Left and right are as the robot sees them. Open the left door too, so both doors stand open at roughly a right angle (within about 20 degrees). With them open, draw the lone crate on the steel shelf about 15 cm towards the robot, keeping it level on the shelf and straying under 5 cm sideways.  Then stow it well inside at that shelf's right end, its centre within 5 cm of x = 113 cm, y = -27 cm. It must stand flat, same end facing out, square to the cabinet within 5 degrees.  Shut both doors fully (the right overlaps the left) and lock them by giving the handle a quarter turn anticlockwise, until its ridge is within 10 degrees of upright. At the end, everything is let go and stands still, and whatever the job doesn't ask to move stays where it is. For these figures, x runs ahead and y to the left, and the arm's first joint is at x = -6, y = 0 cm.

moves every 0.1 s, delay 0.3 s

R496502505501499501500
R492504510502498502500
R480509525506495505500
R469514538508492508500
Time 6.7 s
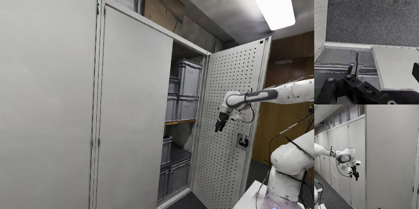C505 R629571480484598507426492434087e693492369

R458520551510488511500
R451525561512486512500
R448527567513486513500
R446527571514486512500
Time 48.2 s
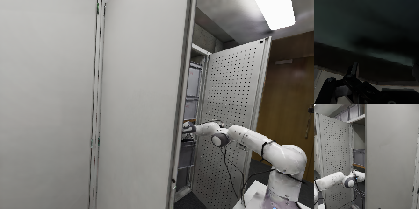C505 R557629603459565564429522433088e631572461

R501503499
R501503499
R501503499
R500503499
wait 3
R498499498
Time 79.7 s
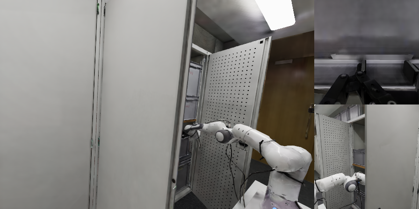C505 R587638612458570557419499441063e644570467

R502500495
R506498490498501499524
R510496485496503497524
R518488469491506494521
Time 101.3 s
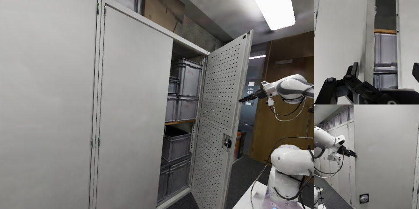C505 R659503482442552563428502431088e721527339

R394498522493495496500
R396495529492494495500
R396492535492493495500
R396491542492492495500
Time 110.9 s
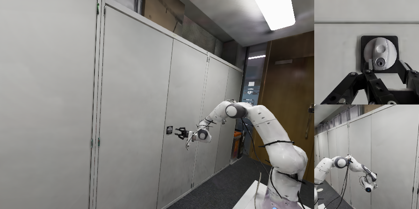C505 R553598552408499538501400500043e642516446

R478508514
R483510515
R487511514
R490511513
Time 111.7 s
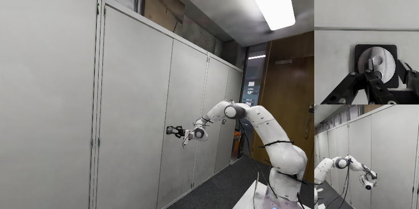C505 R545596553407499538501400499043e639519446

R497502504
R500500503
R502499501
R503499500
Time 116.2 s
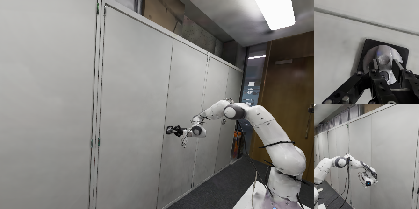C505 R543598556410517540474405482028e636517442

R494500508519500475490
R494500508519499475490
R494500508519499475490
R494500509519499475490
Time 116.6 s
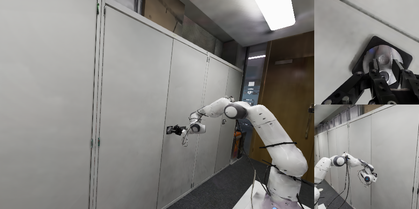C505 R543598556415529544456416469028e634515439

R494500509520499475490
R493500509520499475490
R492500511520498475490
R491500512520498475490
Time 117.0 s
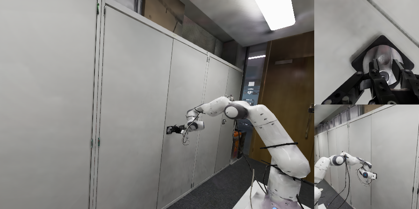C505 R543598556423540549438434458028e630515435

R491500513520498475490
R490500514521498475490
R490500515521497475490
R489500515521497475490
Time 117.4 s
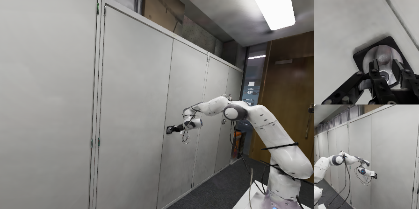C505 R543598556434549557425459448028e625516432

R489500516520497475490
R489500516518497479490
R488500516515497483490
R488500516512497489490
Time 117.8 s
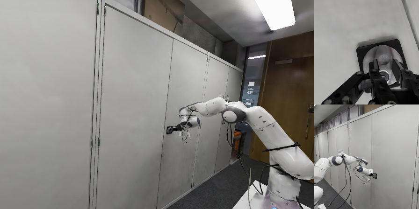C505 R543598556444553564419481444028e621519429

R488500516509497493490
R489500515507496495490
R489500514506496496490
R500500500500500500490
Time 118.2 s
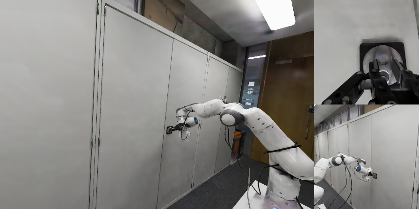C505 R543598556451554569417498444028e617521427

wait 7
R500500500500500500525
R500500500500500500525
R500500500500500499525
R500499500501499499517
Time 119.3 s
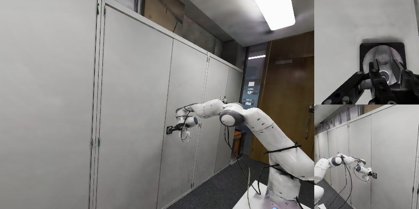C505 R543598556452554569417498444028e616522426

R499498501501499499508
R499498501
R499498501
hold
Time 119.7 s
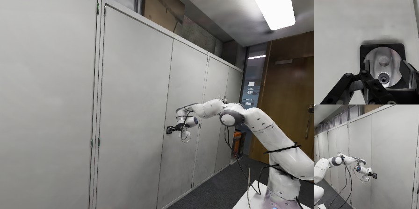C505 R544598555452554569417497444053e617522427

hold
hold
hold
hold
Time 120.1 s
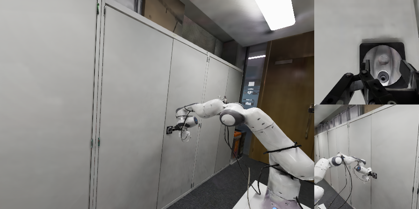C505 R543598555452554569417498444053e617522427

R502499498
R504497495
R510491487
R516487478
R530487459
R540488441
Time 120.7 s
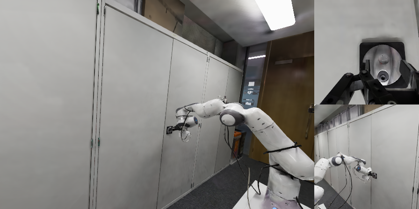C505 R544597555452554569418499443053e617521426

R542492435
R542495435498499502500
R533498448498498503500
R526499461498498503500
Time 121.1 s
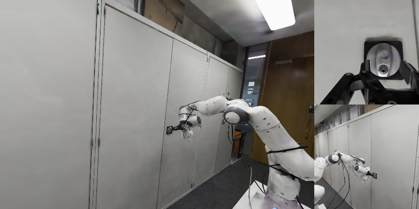C505 R551594548454553571417502445053e619515418

R516498476498498504500
R509497487499499504500
R504495493500499504500e506493492
R501494496500499504500
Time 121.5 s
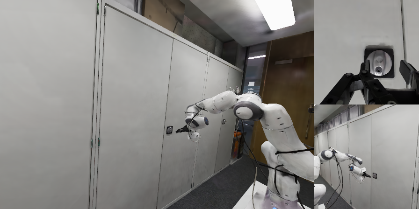C505 R560594533454555570417501444053e624506407

R500494497500499503500
R499494497500500503500
R500494498500500503500
R500495498
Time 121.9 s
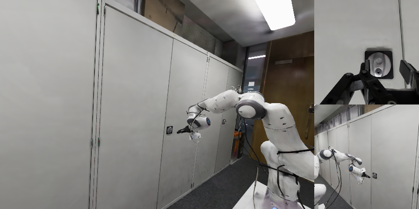C505 R561594532453555569417501444053e625504406

R500497499
hold
hold
hold
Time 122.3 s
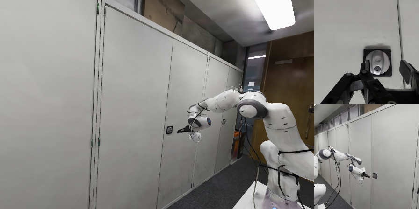C505 R561593531452554569418500443053e626503405

hold
hold
hold
hold
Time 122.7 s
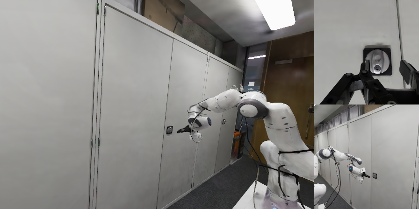C505 R561592531452554569418498443053e626503405

hold
hold
hold
hold
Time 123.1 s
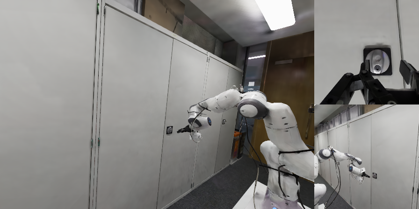C505 R561592531452554569418498443053e626503405

hold
hold
hold
hold
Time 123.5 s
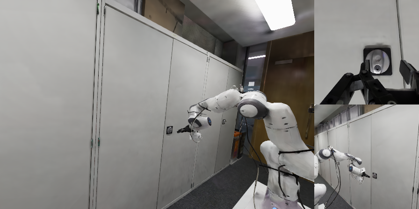C505 R561592531452554569418498443053e626503405

done
